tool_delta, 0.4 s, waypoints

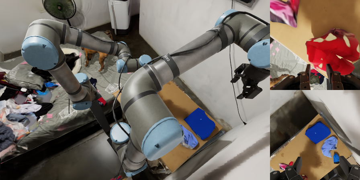R 470 508 344, 0 100 1, -11 1 -99, 87. L 4 813 600, -18 97 17, -24 13 -96, 40. Camera 939, 0 83 56, 100 -1 0

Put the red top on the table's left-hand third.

R500500500500500500501 L492495464500500500501
